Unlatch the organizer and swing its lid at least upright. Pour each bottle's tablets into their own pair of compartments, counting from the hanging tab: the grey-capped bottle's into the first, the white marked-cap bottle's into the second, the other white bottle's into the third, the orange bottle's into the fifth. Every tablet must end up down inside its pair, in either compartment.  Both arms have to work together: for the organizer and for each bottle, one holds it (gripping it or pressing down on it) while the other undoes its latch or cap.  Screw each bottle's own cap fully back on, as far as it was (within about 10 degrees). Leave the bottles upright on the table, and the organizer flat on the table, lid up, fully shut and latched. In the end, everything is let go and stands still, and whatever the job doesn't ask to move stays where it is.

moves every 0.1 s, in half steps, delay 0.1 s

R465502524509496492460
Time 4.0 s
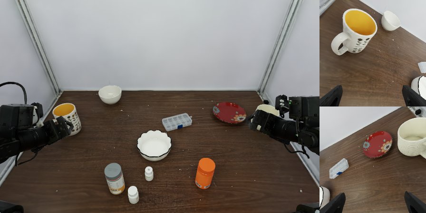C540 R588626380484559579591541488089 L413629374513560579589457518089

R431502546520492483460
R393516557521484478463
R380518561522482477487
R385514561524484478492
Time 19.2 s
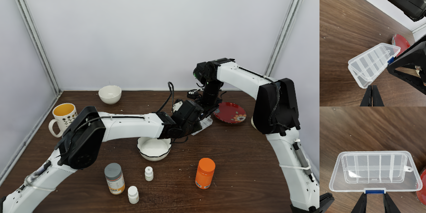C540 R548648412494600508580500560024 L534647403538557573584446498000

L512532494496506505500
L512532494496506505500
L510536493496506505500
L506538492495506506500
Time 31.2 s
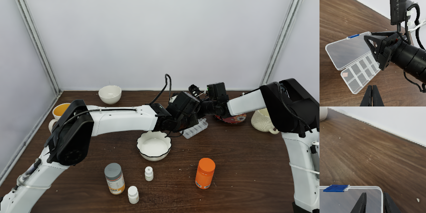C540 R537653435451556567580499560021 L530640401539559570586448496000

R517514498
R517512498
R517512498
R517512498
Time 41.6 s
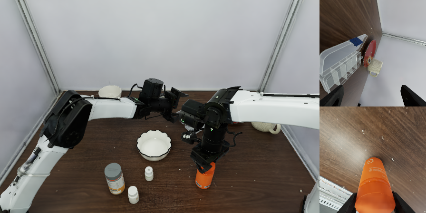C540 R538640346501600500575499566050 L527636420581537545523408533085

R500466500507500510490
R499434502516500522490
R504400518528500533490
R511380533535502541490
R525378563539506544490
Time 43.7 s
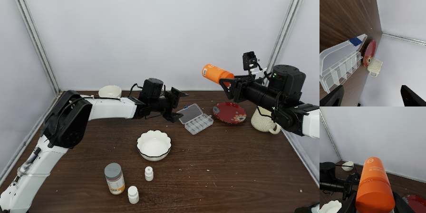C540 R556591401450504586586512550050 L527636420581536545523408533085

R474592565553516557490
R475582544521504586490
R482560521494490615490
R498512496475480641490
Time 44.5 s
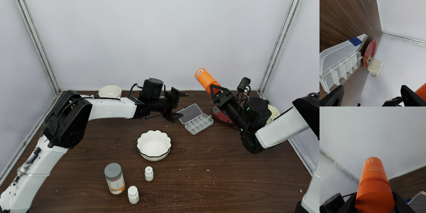C540 R552607411457480588538585538050 L527636420581536545523408533085

R512564474446488562490
R515600466449496525490 L528498466500506500500
R516616465452500504490 L557500433500514500500
R514600468461502496490 L570500415500518500500
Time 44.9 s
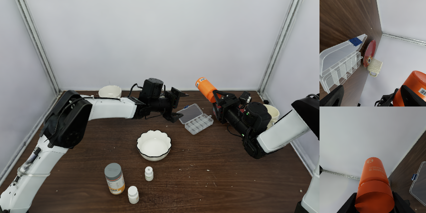C540 R553620408457496590516598512050 L528636419581536545523408533085

R513584472470502493490 L582500399500522500500
R509558477479502494490 L565498419501518498500
R509540482486502495490 L543500445501512498500
R506522485494502498490 L518500476
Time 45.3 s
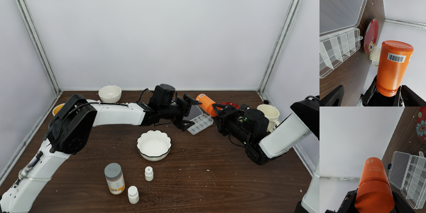C540 R555632405457511590519598497050 L540636404586536536526408530085

R507510488 L505500494
R506502489
R504498491
R504498491
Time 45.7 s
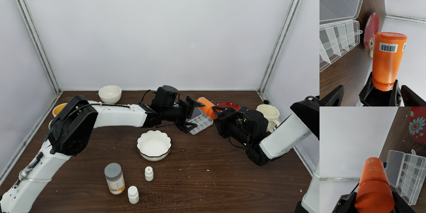C540 R555633405457513589520598495050 L541636404586536535526408530085

R504498491
R503496492
R502490497
R500486500506502502490
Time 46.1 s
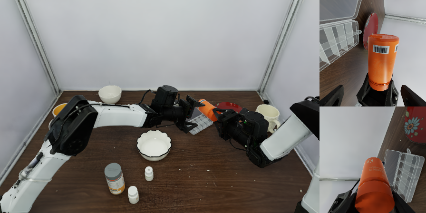C540 R555635404458514590520598494050 L541636404586535536526408529085

R499488502 L498504499
R500494500 L498506499
L500506497
L500506497
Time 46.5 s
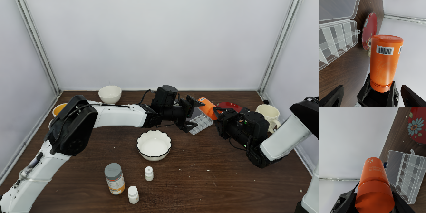C540 R555633404458512590520598496050 L541635404587535536525408529085

L498506499
L500506497
L498504499
L500504497
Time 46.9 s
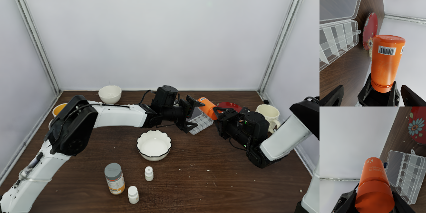C540 R555633404458512590520598496050 L541636404586535536526408529085

hold
hold
hold
hold
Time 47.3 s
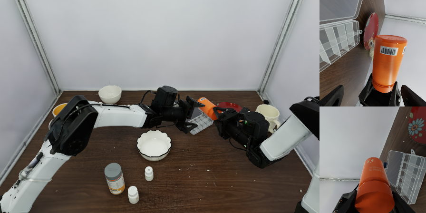C540 R555633404458512590520598496050 L541636403586536535526408530085

hold
R474500488500492500490 L496496505
R449500475500484500490 L494494508500498500500
R432500467500480500490 L494494508
R429500465500480500490 L494494508
R447498473500484500490 L494494508
R464498481500488500490 L494494508
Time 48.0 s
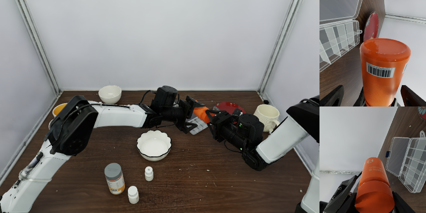C540 R546633399450512586520598498050 L541636404586536535526408530085

R482498491 L495494506
R489498494 L496494505
R491498496 L499494502
R491498496 L500494500
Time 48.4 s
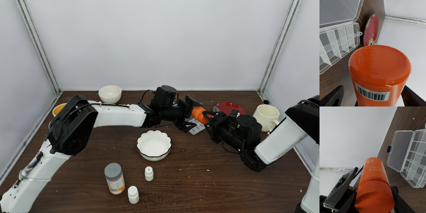C540 R544633398448512585520598498050 L540636405586536536526408530085

R491498496 L500494500
R491498496 L500494500
R492498497 L502494501500500500460
R494498498 L502492501501500498460
R496498499 L502492501501500498460
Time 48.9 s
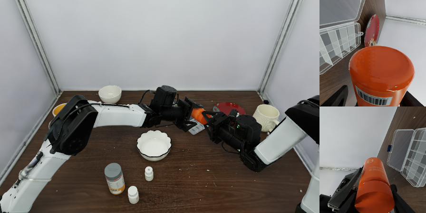C540 R543634397447513584521598497050 L540636405586536536526408530053

R497492500 L501494498500500500460
R499492502 L501494498500500500460
R499492502 L501494498500500500460
R499494502524498468490 L501494498
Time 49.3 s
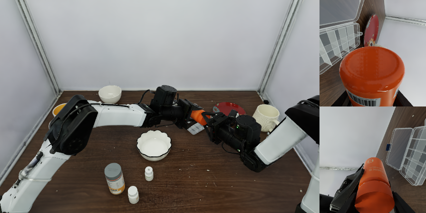C540 R543634397447513584521598497050 L540636405586536536526408530052

R499492502546494435490 L500494500
R499494502564490403490 L501496498
R499494502575486386490 L501496498
R499494502581484378490 L500494503
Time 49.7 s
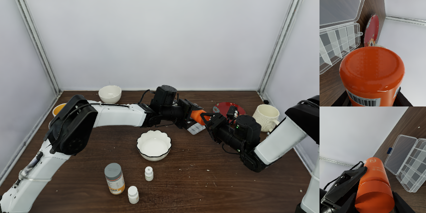C540 R543634397447513584545588514050 L540636405586536536526408530052

R499494502583484375490 L496494509
R499494502584484373490 L494496511501498498490
R499494502585486372490 L493496512
R499494502563490405490 L491496516
